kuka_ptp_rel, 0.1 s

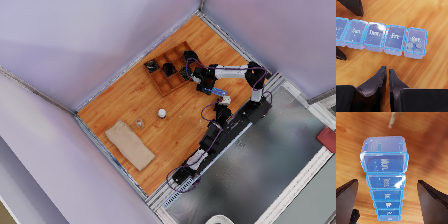R joints 26 109 71 -52 0 -2, 272 -171 23, 1 1 -100, 47 -88 0, 73. L joints -77 119 48 54 -27 -7, 177 -158 36, 62 -73 -28, -76 -65 -1, 0. Camera 90 399 1467, 17 -17 -97, -68 -73 1

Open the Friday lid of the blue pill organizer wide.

R: GRIP(72.3)
L: PTP_REL {A1 0.07, A2 0.50, A3 0.48, A4 0.01, A5 0.06, A6 0.02}
